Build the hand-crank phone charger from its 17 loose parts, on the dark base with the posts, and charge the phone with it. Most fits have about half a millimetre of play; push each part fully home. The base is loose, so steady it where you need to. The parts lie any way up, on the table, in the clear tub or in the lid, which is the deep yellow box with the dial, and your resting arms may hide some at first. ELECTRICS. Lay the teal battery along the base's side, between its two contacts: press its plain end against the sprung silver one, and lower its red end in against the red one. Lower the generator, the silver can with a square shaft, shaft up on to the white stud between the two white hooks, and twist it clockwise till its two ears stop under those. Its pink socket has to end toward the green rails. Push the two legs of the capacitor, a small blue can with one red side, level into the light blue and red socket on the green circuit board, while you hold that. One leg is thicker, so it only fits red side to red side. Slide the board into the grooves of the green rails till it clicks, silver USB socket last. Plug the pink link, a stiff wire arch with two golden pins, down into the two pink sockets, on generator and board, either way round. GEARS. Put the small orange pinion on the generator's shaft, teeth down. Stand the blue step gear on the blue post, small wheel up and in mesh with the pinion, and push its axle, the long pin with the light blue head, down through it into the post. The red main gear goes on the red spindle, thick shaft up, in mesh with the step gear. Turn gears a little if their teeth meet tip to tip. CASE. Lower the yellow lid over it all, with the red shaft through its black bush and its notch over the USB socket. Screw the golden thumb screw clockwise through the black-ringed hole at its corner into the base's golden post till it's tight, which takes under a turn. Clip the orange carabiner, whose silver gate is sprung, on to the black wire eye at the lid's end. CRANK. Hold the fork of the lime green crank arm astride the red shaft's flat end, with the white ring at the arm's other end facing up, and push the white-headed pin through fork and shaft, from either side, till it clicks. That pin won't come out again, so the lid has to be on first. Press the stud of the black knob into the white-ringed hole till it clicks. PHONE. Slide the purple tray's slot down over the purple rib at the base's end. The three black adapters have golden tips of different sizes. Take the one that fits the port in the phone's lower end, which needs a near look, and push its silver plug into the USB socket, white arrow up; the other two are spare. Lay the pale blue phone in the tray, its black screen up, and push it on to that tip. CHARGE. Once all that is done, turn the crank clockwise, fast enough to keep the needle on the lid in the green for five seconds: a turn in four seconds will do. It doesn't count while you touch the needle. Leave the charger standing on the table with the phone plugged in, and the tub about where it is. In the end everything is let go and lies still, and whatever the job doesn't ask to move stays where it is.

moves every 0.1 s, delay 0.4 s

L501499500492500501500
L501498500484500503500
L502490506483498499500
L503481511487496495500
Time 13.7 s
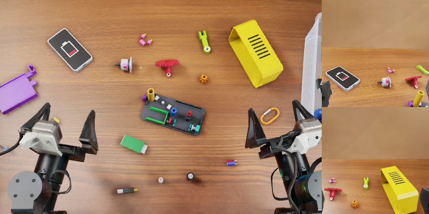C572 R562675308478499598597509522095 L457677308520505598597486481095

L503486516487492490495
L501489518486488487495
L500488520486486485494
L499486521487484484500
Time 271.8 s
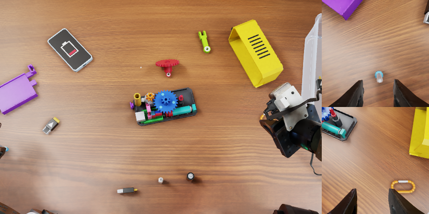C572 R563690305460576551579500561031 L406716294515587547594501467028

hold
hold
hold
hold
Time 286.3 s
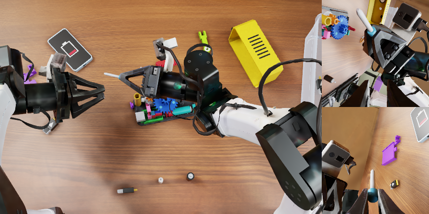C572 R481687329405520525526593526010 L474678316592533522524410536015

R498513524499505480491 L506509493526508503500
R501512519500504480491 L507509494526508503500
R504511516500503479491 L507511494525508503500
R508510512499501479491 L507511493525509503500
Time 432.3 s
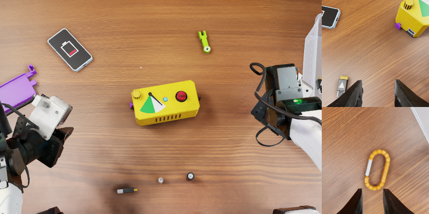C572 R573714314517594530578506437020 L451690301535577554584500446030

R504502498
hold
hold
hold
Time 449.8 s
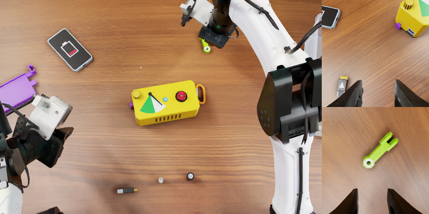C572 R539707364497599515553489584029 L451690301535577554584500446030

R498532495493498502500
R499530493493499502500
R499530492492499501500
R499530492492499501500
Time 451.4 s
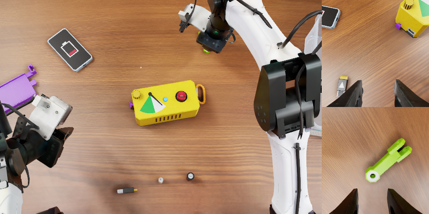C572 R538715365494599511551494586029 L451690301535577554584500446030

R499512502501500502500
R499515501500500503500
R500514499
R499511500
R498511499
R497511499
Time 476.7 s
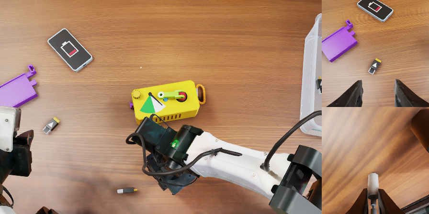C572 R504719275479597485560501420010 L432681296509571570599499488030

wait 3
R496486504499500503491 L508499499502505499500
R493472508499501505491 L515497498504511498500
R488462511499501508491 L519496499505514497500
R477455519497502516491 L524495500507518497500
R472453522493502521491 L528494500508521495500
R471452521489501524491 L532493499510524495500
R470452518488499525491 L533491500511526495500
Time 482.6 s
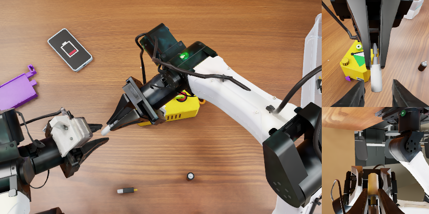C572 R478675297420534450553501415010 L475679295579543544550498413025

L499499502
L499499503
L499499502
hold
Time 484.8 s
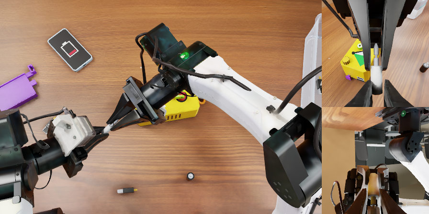C572 R478675297420535451553501415016 L476679295577544546553497415010

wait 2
R508499504
R514497508
R513494512
R509493514504499505500
R505495511504498505500
R503498510504498504500
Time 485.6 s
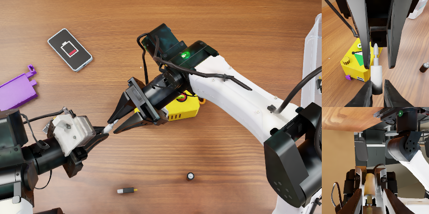C572 R480675296421535450552497415021 L476679295577544546552497415010

R502501510503498503500
R502503510502498503500
R502505511501499502500
R502505511
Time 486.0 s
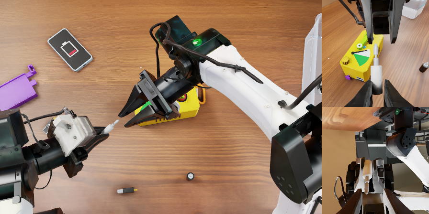C572 R485672299420535451552498414021 L476679295577544546552497415010

R499506509
R497507508501499502500
R496508506
R496508506
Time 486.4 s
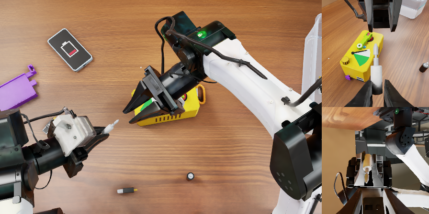C572 R487670300420535451552499415021 L476679295577544546552497415010

R496508506
R496508506
R497506504
R498502502
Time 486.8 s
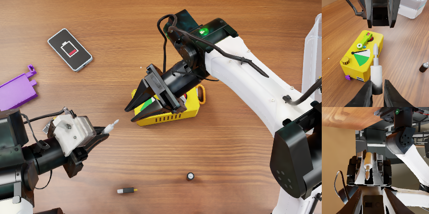C572 R488670301420535451552501415021 L476679295577544546552497415010

hold
hold
hold
hold
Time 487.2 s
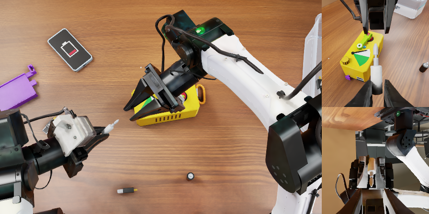C572 R487672302420535451553500415021 L476679295577544546552497415010

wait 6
R504504500505498500500 L500485501
R508507499509497500500 L500470501501500499491
R511510499513496500500 L499456503
R511511498512497499500 L499461503
R512512498514496499500 L502462503
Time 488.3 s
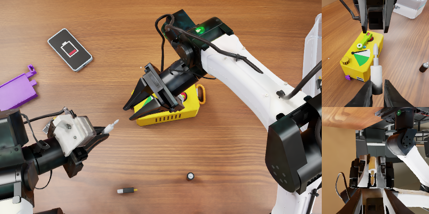C572 R487671302420534450553501415021 L476679295577544546552497415010

R514512497515496499500 L504460502
R515511497518495499500 L505454503
R513507496515496499500 L504465502
R515506497520495500500 L507475505493499501491
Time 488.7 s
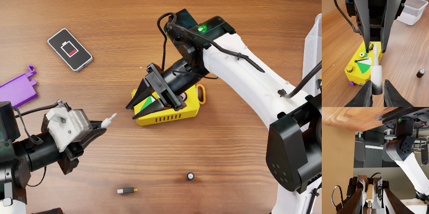C572 R488673303421537452555510417021 L476668296577544546552498415010

R518507497524494501500 L510481507487498502491
R521510498528493501500 L509486508481495503491
R522512498529493501500 L505492507477492505491
R523513498529492500500 L502496507476489507491
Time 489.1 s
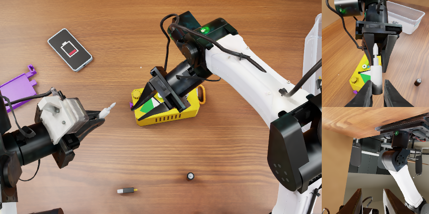C572 R491677303423543453558519421021 L477656296578542547552499414010

R523513498529492499500 L502497508478488508491
R522513499530492500500 L503499509478487510491
R522513499530492500500 L503499509479486511491
R523514499529492499500 L504499511481484512491
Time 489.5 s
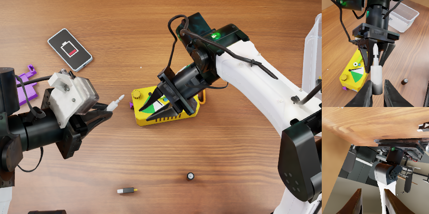C572 R495680304423551460561540432021 L481651298576553538553484417010

R523514499529492499500 L504500512482482513491
R523514499529492499500 L506501513483480514491
R523514499529492499500 L508503516484478515491
R522514499529492499500 L511503516487476516491
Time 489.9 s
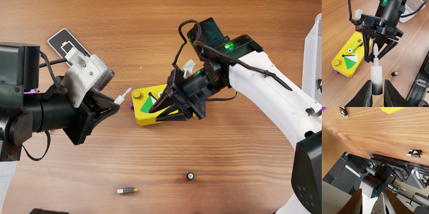C572 R501684305424558470564558450021 L484651300567568529561471427010

R522514499529492498500 L513503516490474516491
R522514499528492498500 L516501516494473516491
R522514499528492498500 L519499516497471517491
R522515499528492499500 L523498515501470516491
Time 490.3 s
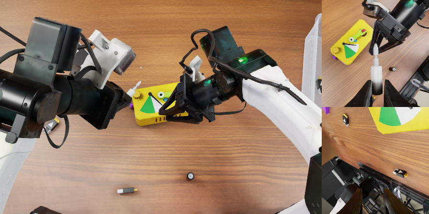C572 R506689306424563482565571473021 L489652303553581523574468441010

R522515498528492499500 L525496514505469515491
R522515498528493498500 L524497512510468512491
R521514498528493498500 L524498511514469510491
R519513498526493498500 L520510509514472508491
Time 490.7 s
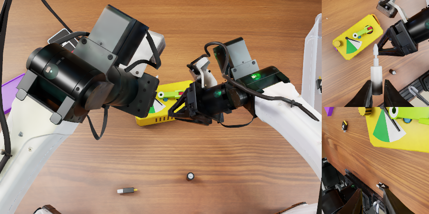C572 R511693308424564495565576499021 L499652305535591524588477459010

R519513497525493498500 L517520509514476507491
R515511496520494498500 L510520510512481505491
R514510495518494498500 L502530508508487505491
R513509497518494499500 L498537507506491503491
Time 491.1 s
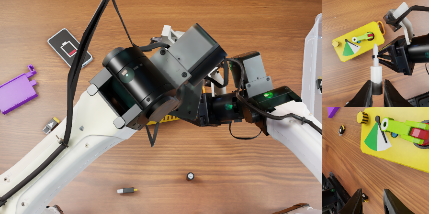C572 R516697309422562508562575524021 L511653306517592535597490478010

R513509496518495500500 L496539503504494503491
R512508494518494500500 L493535500504496502491
R511508493517494500500 L493532500504497501491
R511508494518494500500 L492534500504498502491
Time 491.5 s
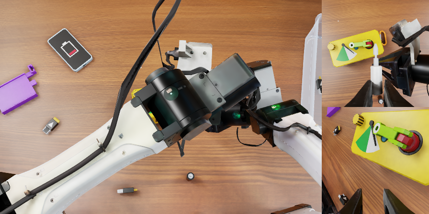C572 R521700310422560516560568542021 L517662307509589545600494492010

R508506493513495500500 L492522500503498502491
R508507491512495500500 L492523500503499503491
R508507493513495501500 L495526502503499502491
R510510492514495501500 L493536501502499503491
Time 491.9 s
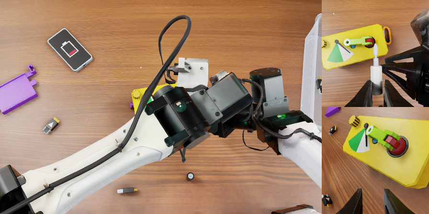C572 R524703312420556523558559557021 L517677308508588546600494495010

R507510491510495500500 L493529500502499504491
R507512490510495500500 L492532501502498504491
R508512491512494500500 L493536504502498504491
R509513491512495500500 L491540503501498505491
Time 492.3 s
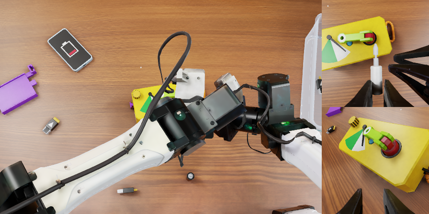C572 R527704313419551528555550567021 L517688308508588547600494495010

R507512490509495500500 L490533503501498506491
R508512490513494500500 L492523507501499505491
R511514491518493501500 L494515513502499503491
R512515490519492501500 L493511512502499503491
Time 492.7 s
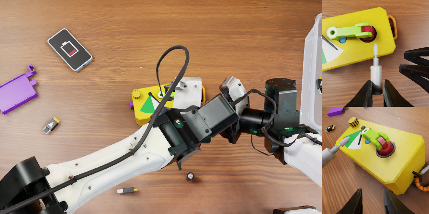C572 R529705313417546532551541576021 L518698308509588547600492495010

R510515487516492501500 L491510506501499505491
R507511487515492501500 L492508502500500505491
R505508489513493501500 L493507502500500504491
R504506491512494501500 L493506502501500504491
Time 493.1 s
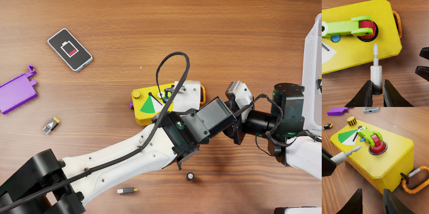C572 R533708315415539536548527584021 L518704310509587548600492496010

R504505492511495501500 L493506501500500504491
R504505492510495501500 L494505501501500504491
R503505492508496501500 L496503502
R501503492505497500500 L496501502
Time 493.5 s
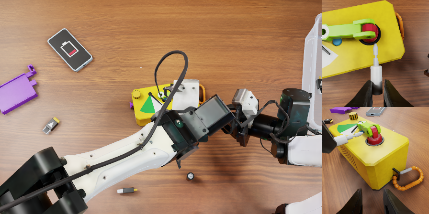C572 R536711315413532537543512590021 L517704310508587548600493496010

R500501491 L498500502
R499501492
R499501493
R500500494
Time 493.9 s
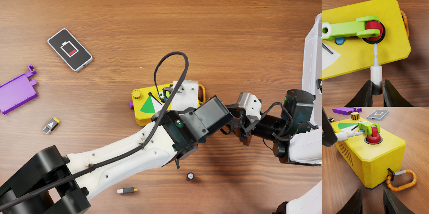C572 R538711316411527537539502592021 L516706310506588548600495495010

R500501494
R500501494
R499500495
R500499497
